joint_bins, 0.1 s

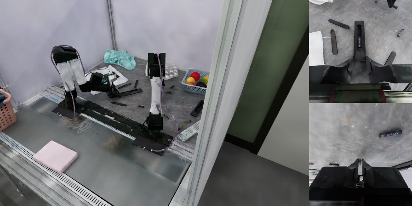R joints 23 121 91 -63 2 -4, 328 -180 35, -2 -6 -100, 44 -90 4, 9. L joints -40 90 6 61 3 1, 238 98 18, 68 -63 -38, -68 -73 0, 44. Camera -712 -644 902, 70 33 -64, 43 -90 0

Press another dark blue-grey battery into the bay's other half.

131 129 132 127 128 144 0 128 128 128 128 128 128 0
